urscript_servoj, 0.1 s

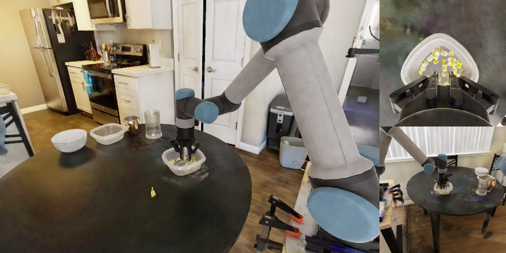R joints -198 -58 108 -139 -90 50, 592 -52 52, 0 0 -100, -93 -37 -1, 23. Camera 129 582 551, 52 -75 -41, -82 -57 -1
servoj([-3.4582, -1.0210, 1.8808, -2.4325, -1.5699, 0.8789])
rq_move(187)

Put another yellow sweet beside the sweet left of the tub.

servoj([-3.4581, -0.9926, 1.8891, -2.4636, -1.5700, 0.8784])
